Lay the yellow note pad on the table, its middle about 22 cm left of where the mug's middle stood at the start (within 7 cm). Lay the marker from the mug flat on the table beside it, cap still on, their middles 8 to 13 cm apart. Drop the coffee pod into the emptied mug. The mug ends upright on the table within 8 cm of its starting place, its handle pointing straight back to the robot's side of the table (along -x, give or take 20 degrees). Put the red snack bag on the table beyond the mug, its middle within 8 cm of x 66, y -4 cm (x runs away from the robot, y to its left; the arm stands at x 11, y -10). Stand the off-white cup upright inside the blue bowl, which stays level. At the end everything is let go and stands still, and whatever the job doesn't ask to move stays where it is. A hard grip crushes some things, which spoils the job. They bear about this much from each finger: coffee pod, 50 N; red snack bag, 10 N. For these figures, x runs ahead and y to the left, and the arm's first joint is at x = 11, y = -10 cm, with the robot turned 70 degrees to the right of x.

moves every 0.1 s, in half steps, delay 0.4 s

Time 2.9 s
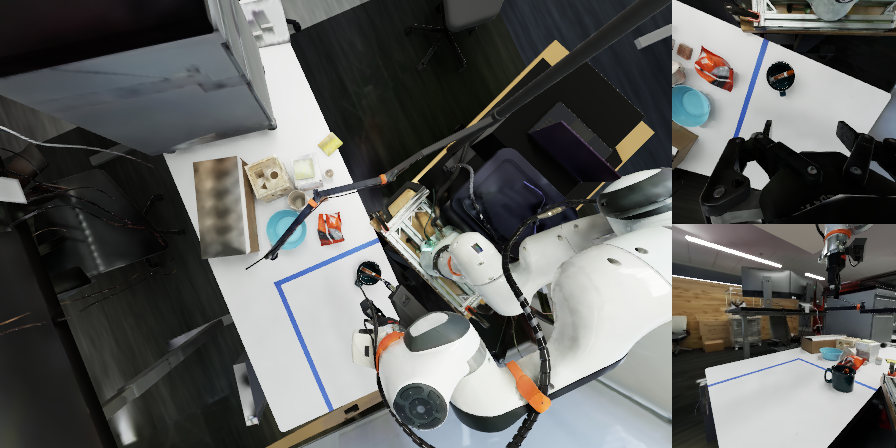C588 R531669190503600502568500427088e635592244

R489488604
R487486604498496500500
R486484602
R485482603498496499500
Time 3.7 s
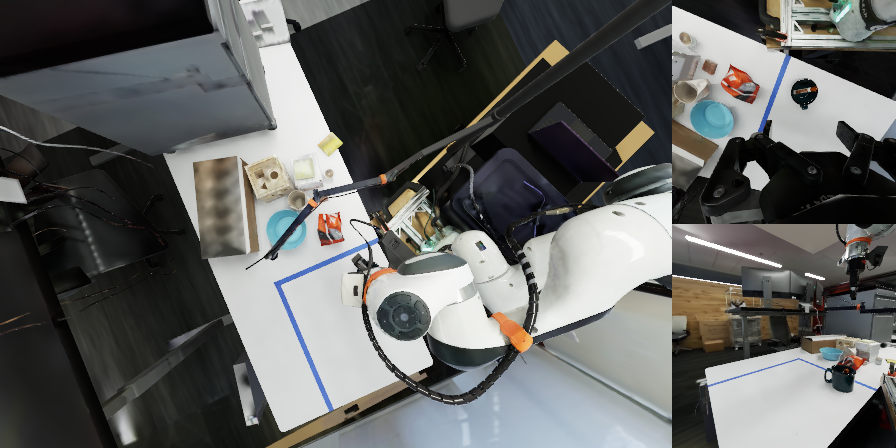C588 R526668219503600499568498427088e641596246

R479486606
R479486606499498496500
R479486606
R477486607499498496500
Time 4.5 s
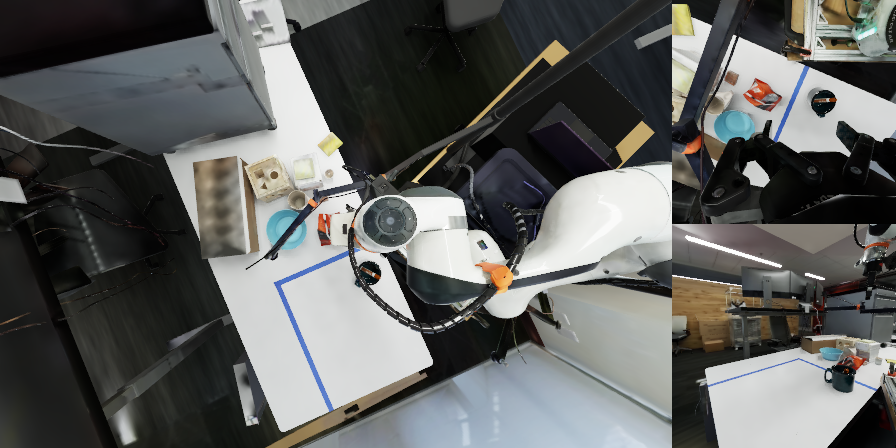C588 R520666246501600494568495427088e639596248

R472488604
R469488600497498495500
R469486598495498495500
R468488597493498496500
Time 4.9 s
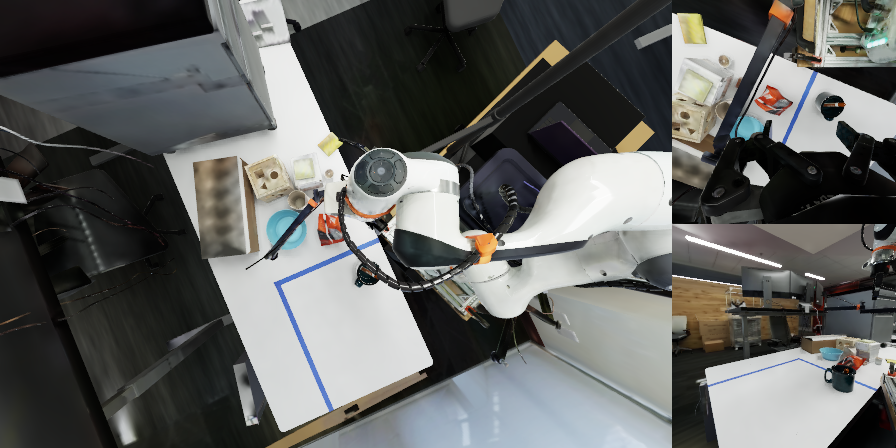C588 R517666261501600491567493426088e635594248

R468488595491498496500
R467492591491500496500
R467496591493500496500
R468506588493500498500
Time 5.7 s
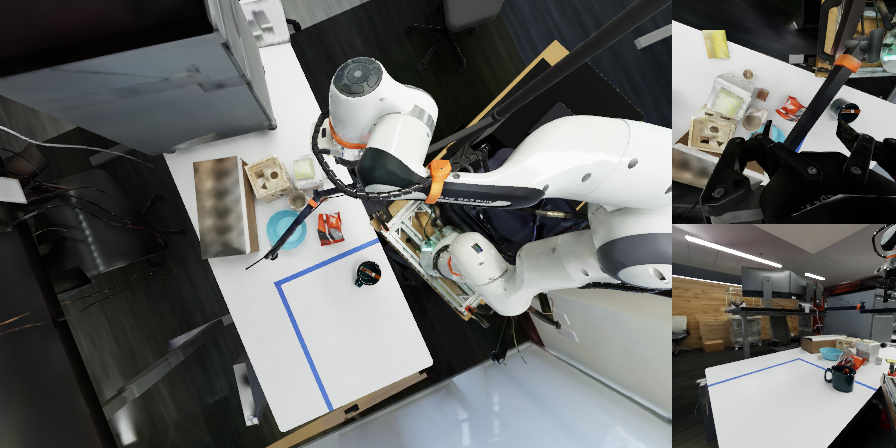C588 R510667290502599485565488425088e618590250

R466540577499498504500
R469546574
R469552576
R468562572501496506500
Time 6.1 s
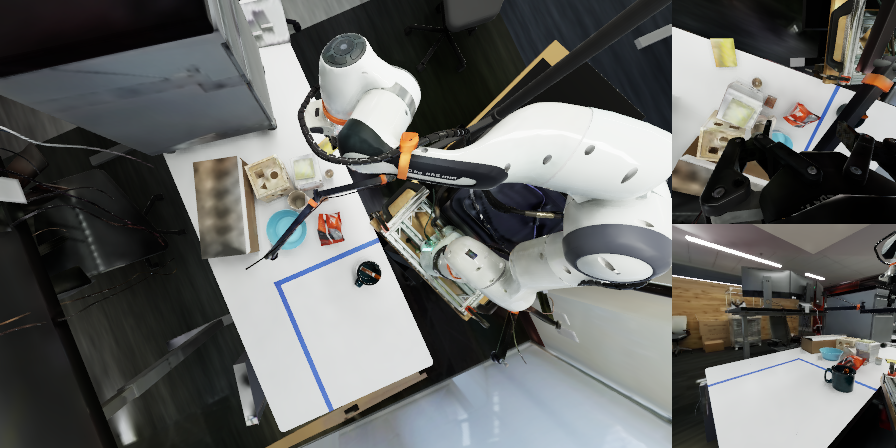C588 R508673302504599483565485425088e608591253

R466570568501496506500
R465576566501498506500
R465578565501500506500
R466578562502500508500
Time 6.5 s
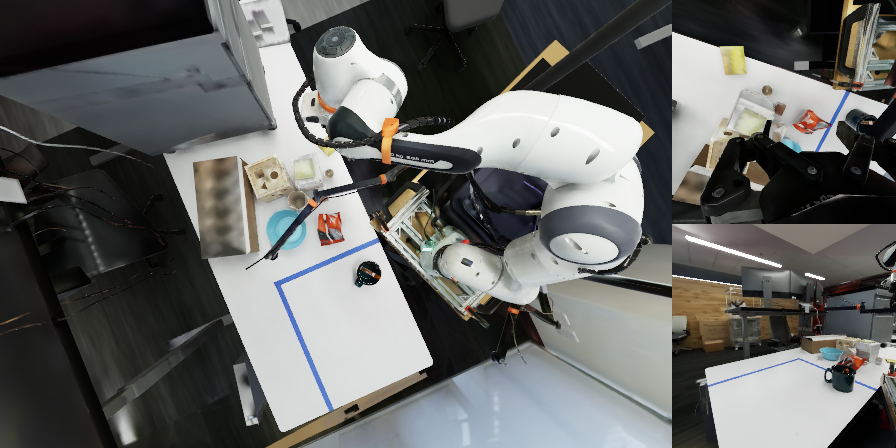C588 R506681312505599484564485425088e602594259

R466580560502502508500
R468582560503502505500
R468582560503502505500
R465584558505502505500
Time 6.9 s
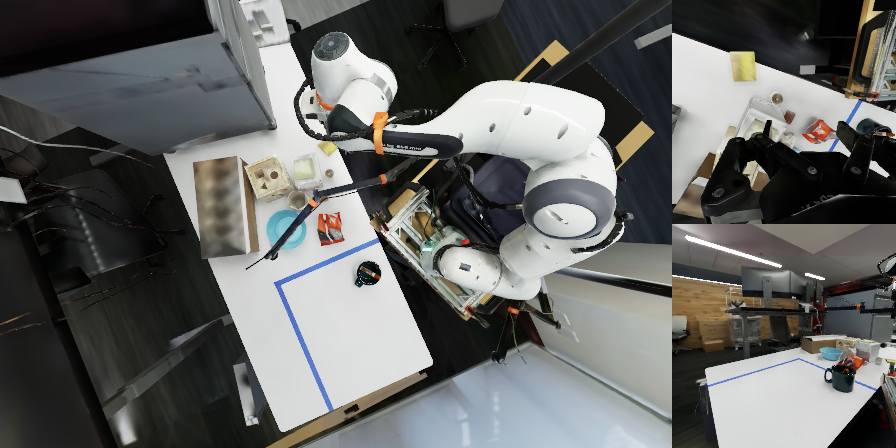C588 R504692320505599485566486426088e600600268

R465586556505502505500
R467586556507502504500
R468588555507502504500
R470588555508504506500
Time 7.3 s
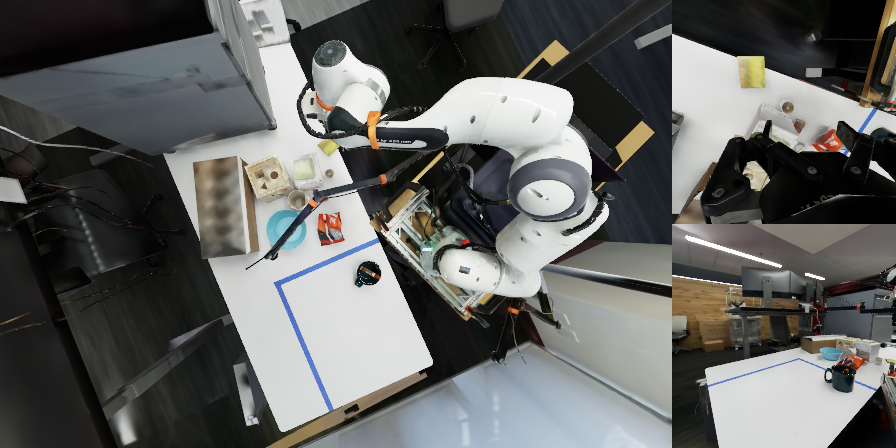C588 R503705327504599487567488426088e598607275

R470588555508504506500
R472588554507502504500
R472590554507502504500
R472590552509502504500
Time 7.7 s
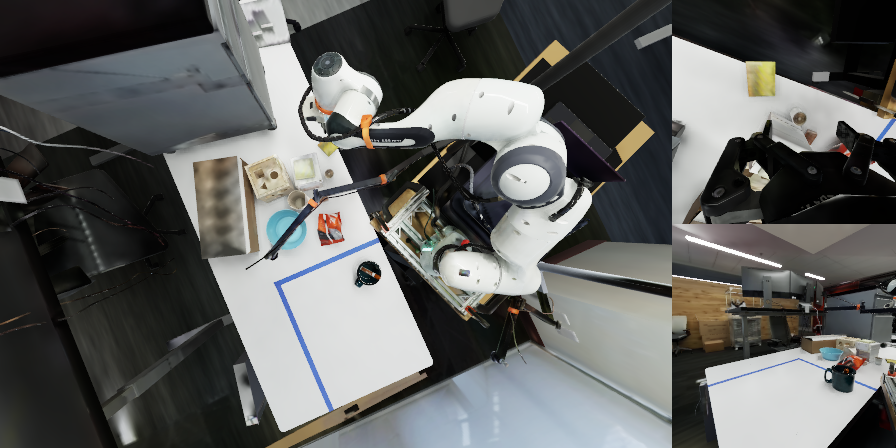C588 R501718333503599489567490427088e596615281

R469592551510502506500
R471588550509502504500
R475578548509502504500
R476564543507504504500
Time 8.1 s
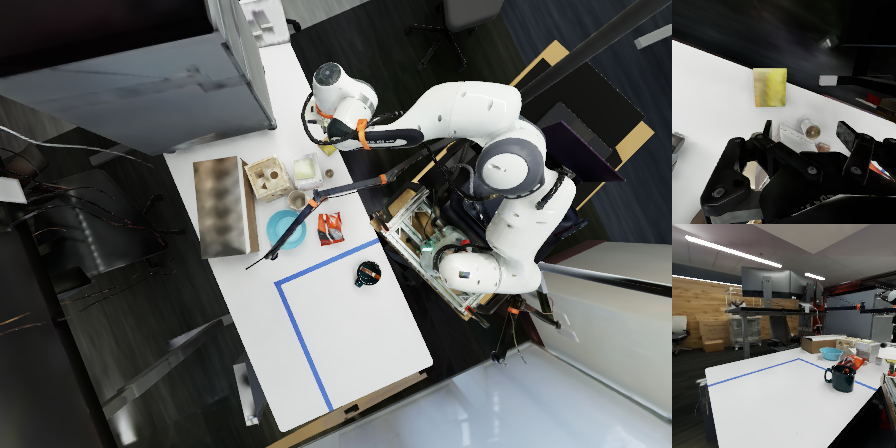C588 R500731339503600492568492427088e594622286

R477552539507504504500
R478542536507504504500
R480534534509502504500
R481530532507502502500
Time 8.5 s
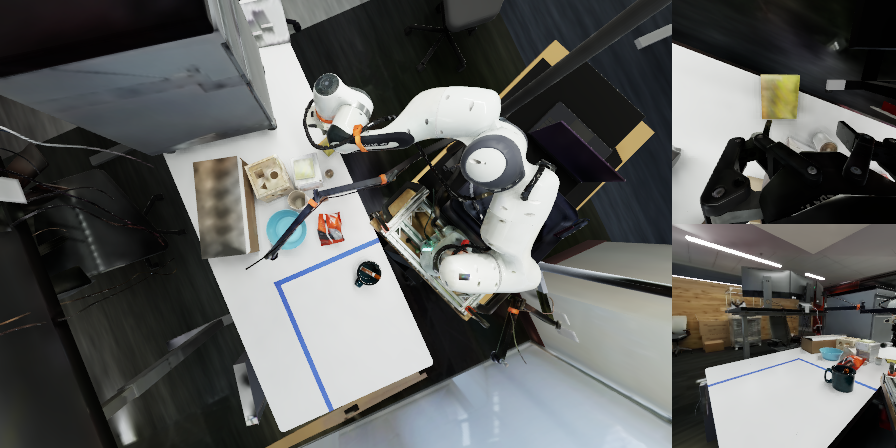C588 R498744343502600495568495427088e591630290

R483524529507502502500
R483522529507504502500
R483522529507502502500
R484522529507502502500
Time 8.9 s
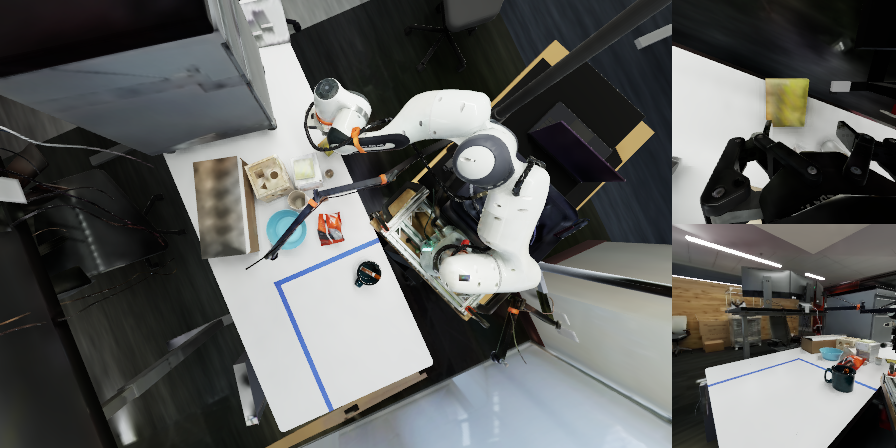C588 R497751345502600496568496427088e589635291

R484520527507502504500
R485516524507502504500
R487510522507502502500
R487506522507504502500
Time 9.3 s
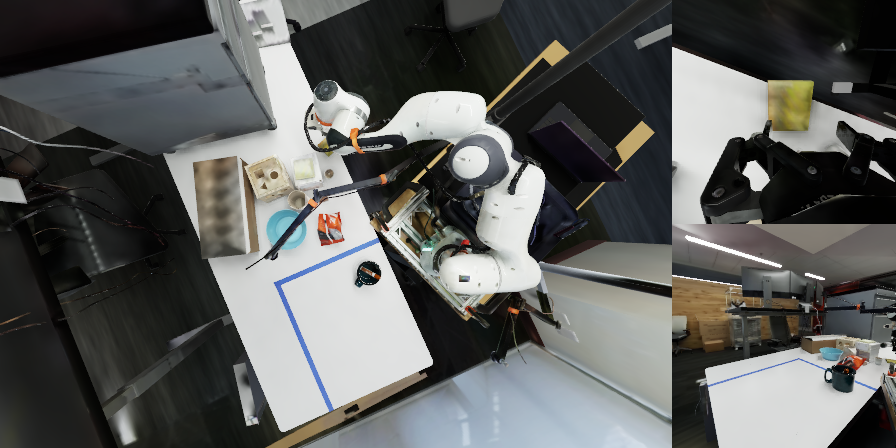C588 R497753346502600496568496427088e588637292

R487504522505504503500
R487502522505504503500
R486504520505502503500
R490504517
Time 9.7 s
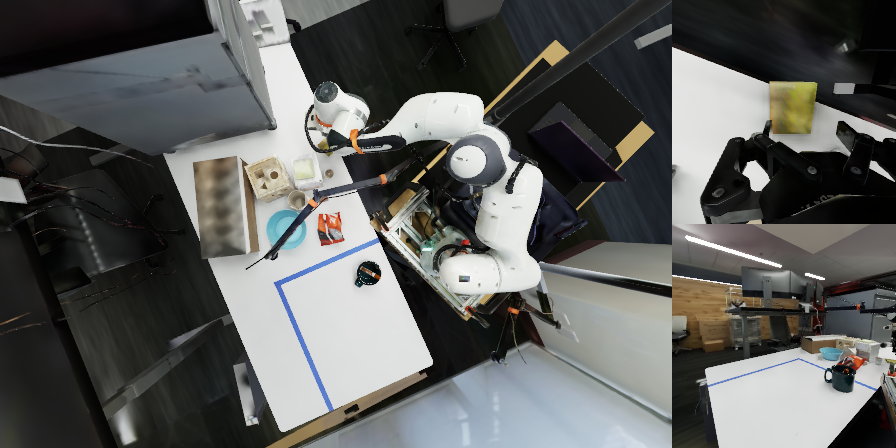C588 R497755347501600497569497427088e588639292

R492504510
R495502505
hold
hold
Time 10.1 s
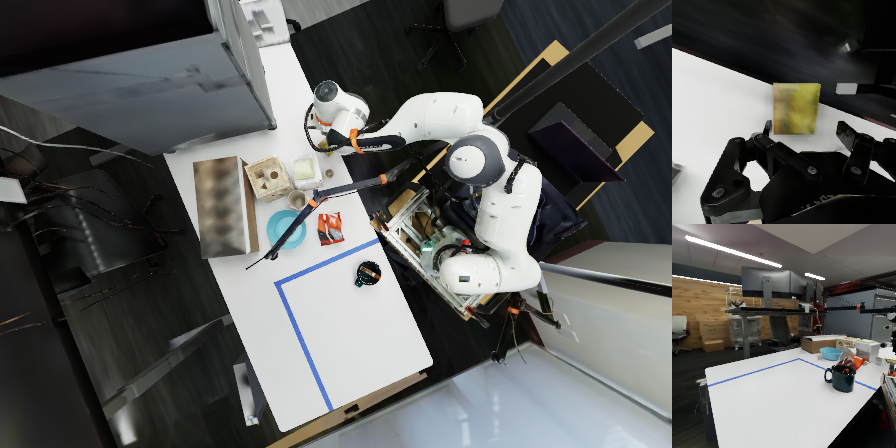C588 R496755348500600498568498427088e588639292

hold
hold
hold
R501514498
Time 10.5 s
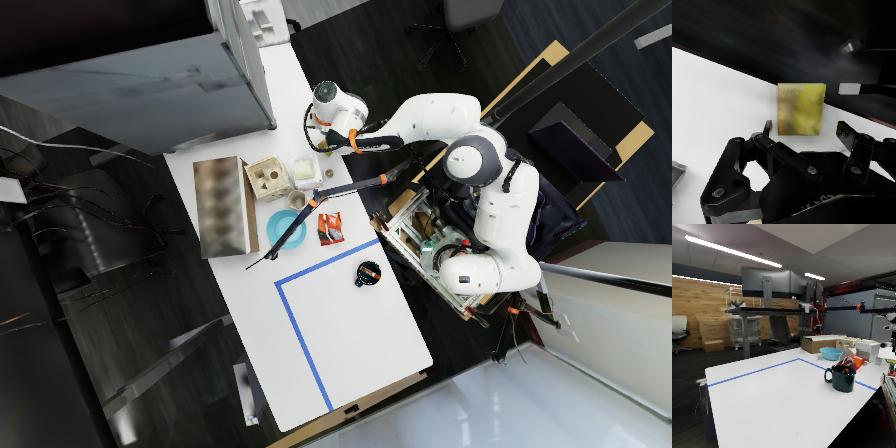C588 R495756349500600499568499426088e587640292

R500530498
R499548496
R497556497
R495548497
R494542500
R495532503
R495526503
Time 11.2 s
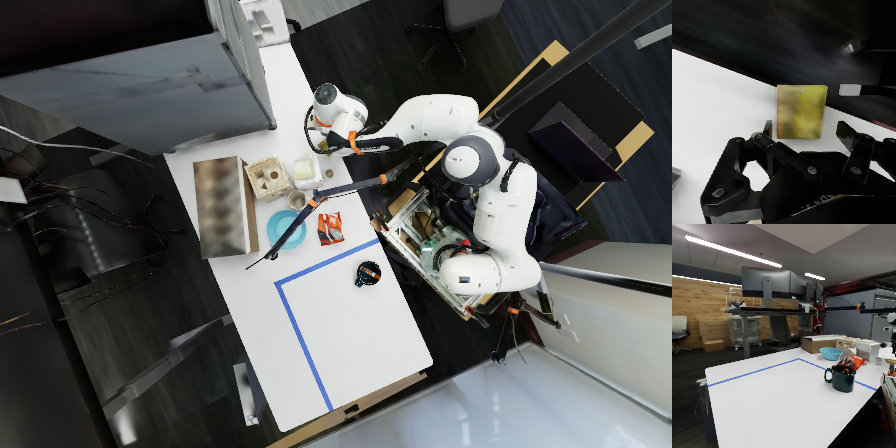C588 R495760349500600499568499427088e586642293

R495522503
R497518503
R497518503
R497518503
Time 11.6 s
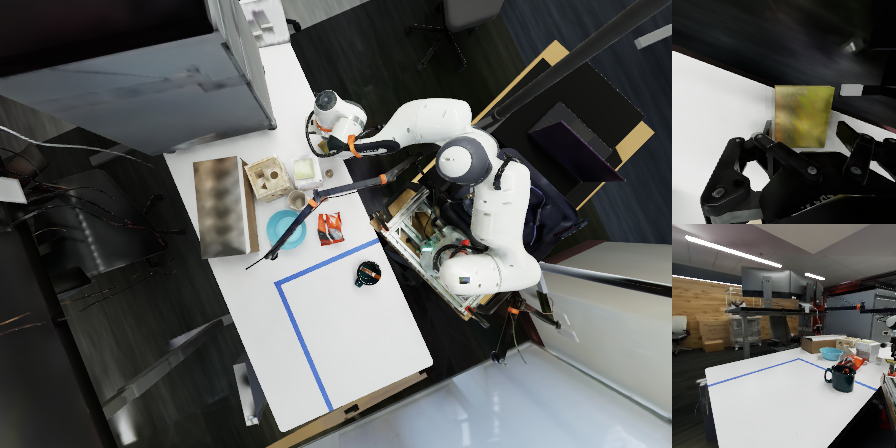C588 R495766349500600499568499427088e585646294

R497520503
R497516503
R497510503
R497504503
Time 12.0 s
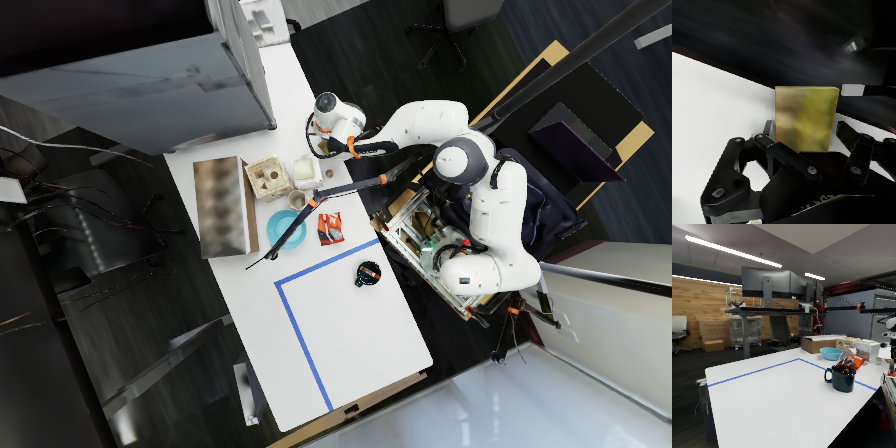C588 R495769349500600499568499427088e585648294

R499502504
hold
hold
hold
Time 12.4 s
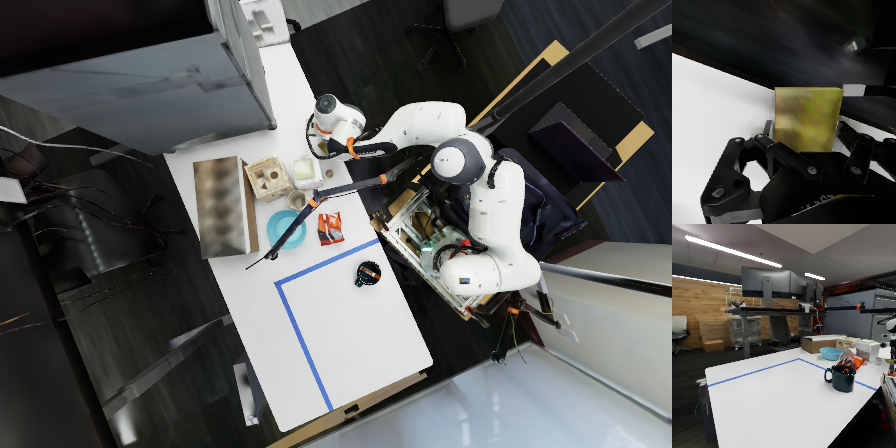C588 R495771349500600499568499427088e584650294

hold
hold
R500500500500502500460
R500498500500502500460
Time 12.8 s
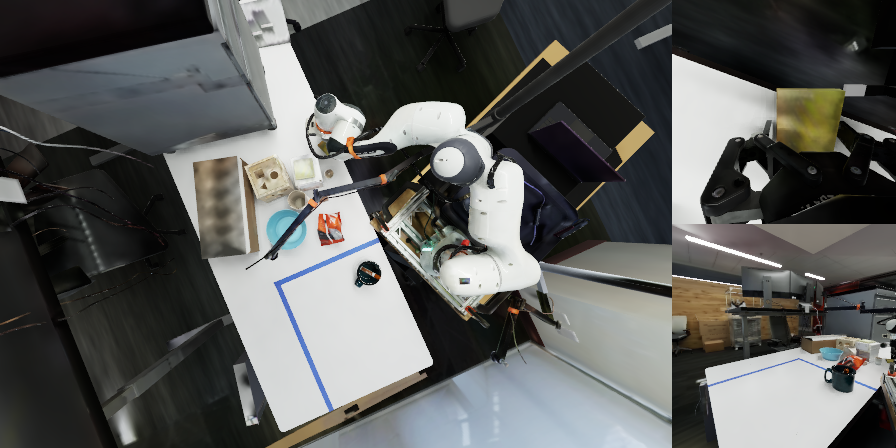C588 R495771349500600499568499426088e584650294

R500498500500500500460
R501496498500500498460
R503496495500500498460
R503496497500500498460
R503496497
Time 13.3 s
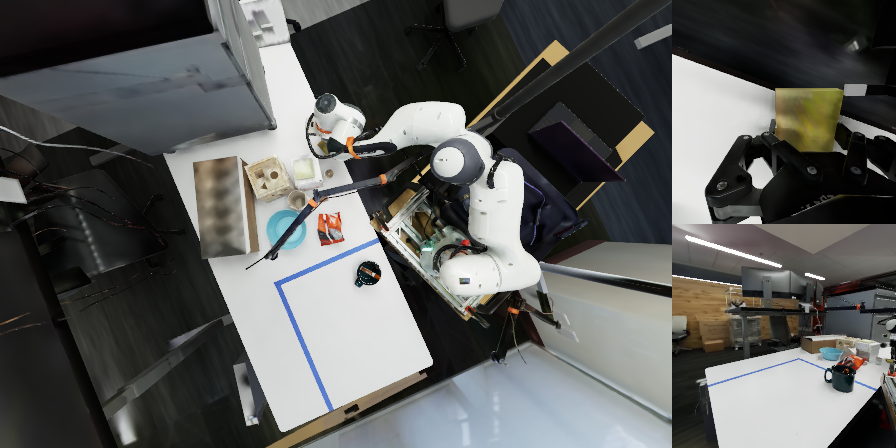C588 R494771349500600499567500426076e584650294

R503496497
R503496497
R503496497
R503480497
R503466497
R507438494
R510412491
R519396479
R531390466
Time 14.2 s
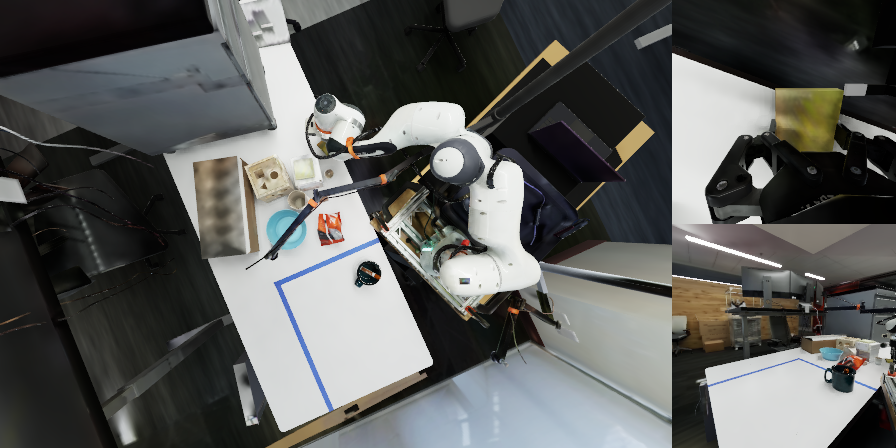C588 R494771349500600500567500426076e584650294

R541378449493500498490
R548366435491498496490
R554358427489498497490
R557354422489498497490
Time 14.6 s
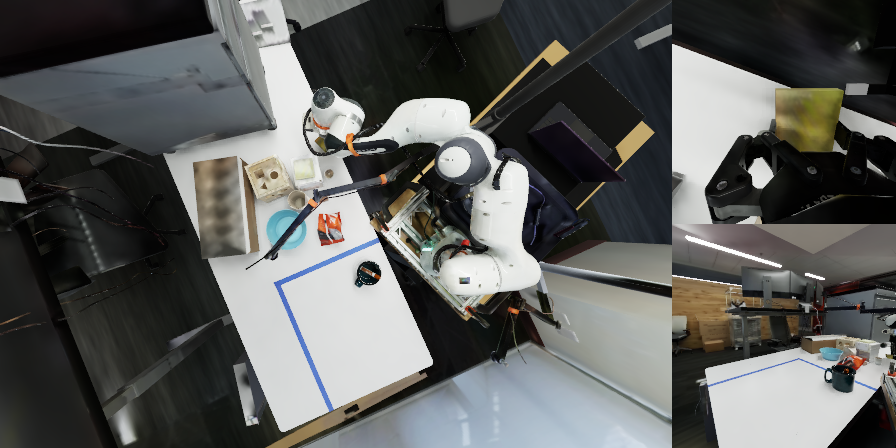C588 R492761351499600501567502426076e585645293

R558354419490498494490
R558358419490498494490
R551400434492498494490
R543444448494498493490
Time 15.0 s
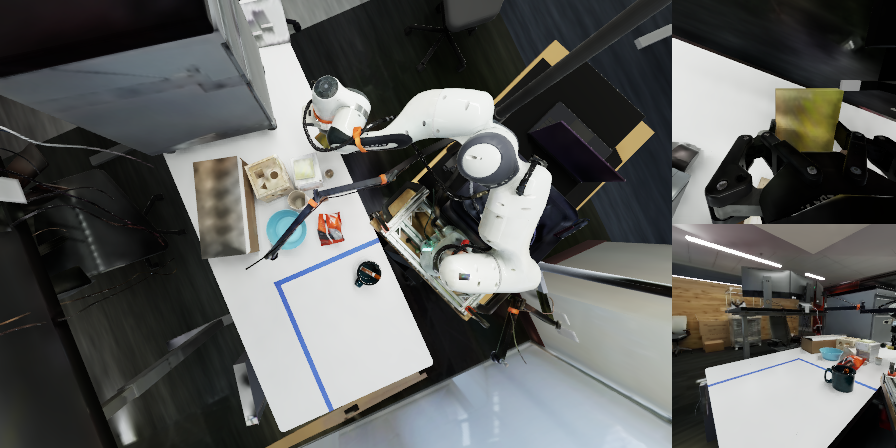C588 R494743347497600500567502426076e592634291

R535480458494496493490
R526498463493498496490
R523502467491498496490
R520498472491498498490
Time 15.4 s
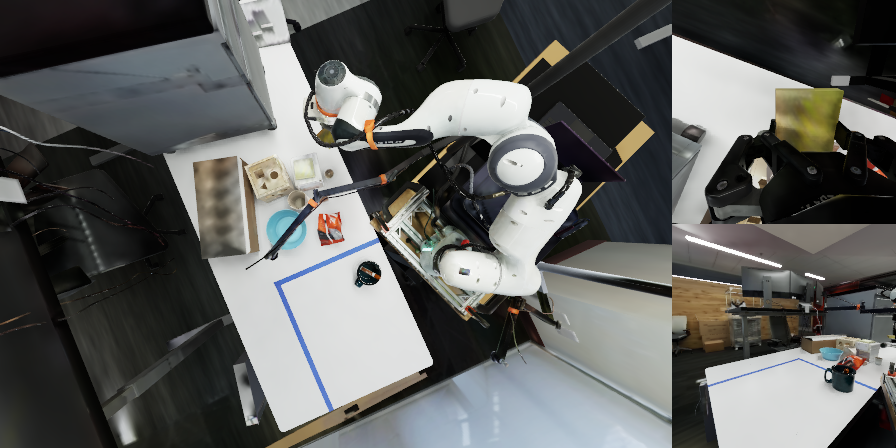C588 R498724341497600499567501426076e599622286

R517494479493498498490
R513490486
R506490492
R503494497
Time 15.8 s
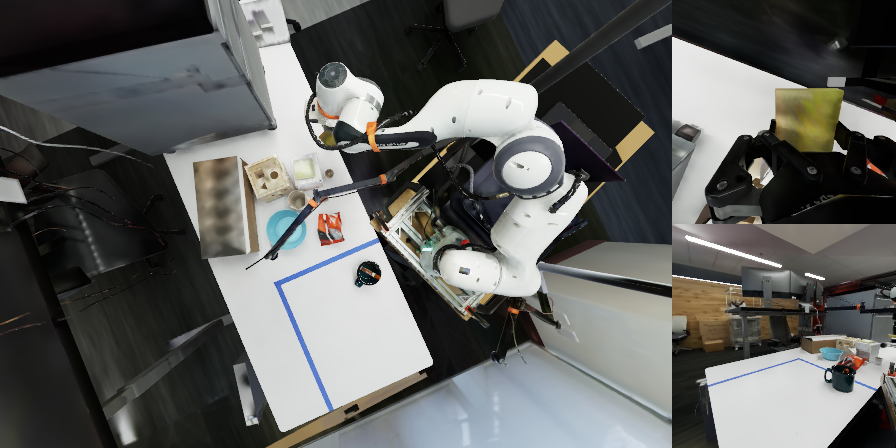C588 R500723338499600497567499426076e600619285

hold
hold
R499502502
R499502502
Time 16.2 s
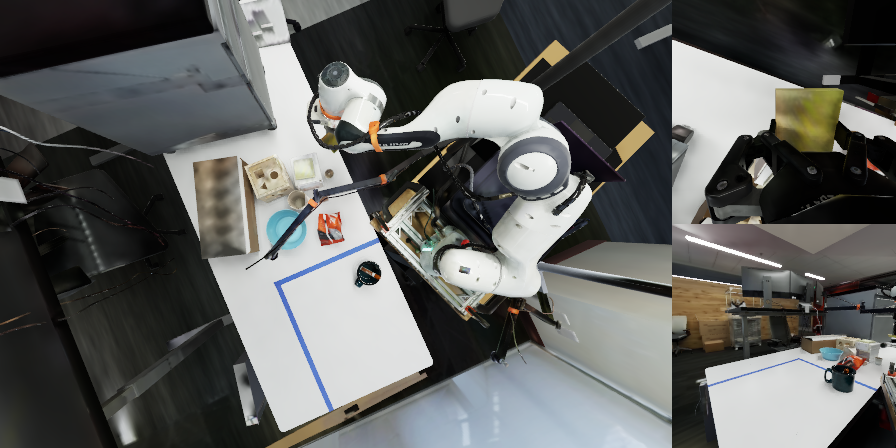C588 R502722336500600495567497426076e601618284

R499502502
R497502503
R496502501
R496502501
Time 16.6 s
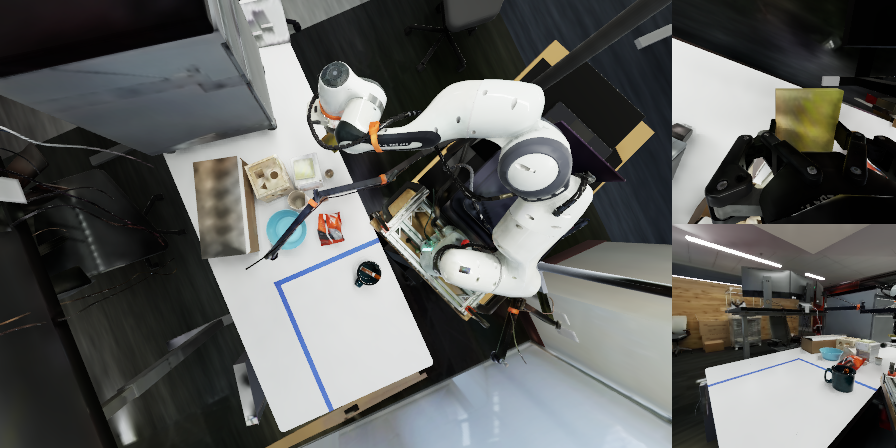C588 R502722335500600495568497427076e601617284

R496502501
R496502501
R496502501
R496502501
R496502501
R496502501
R496502501
R503464489
R510426475
R519388462498500500490
R532364457
R543360450501498496490
R548364445502498493490
R550374438504498493490
R551384432506500490490
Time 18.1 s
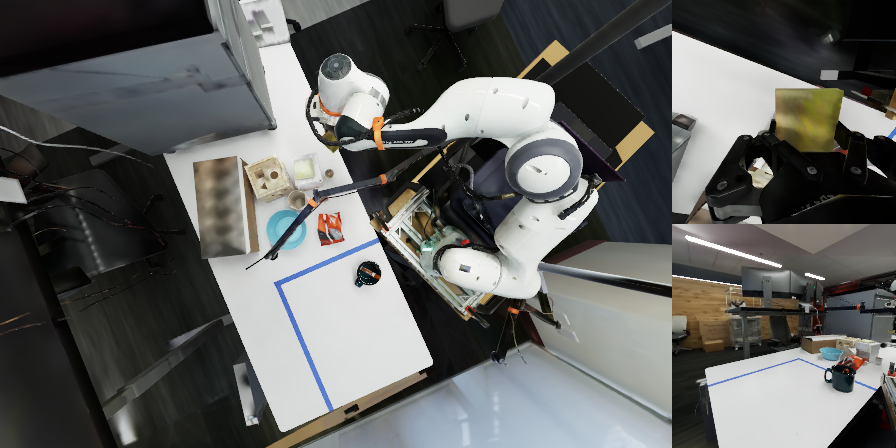C588 R501712332497600492568496427076e604615282

R551392423508500490490
R552398419507500488490
R551410409511502485490
R550420403512504483490
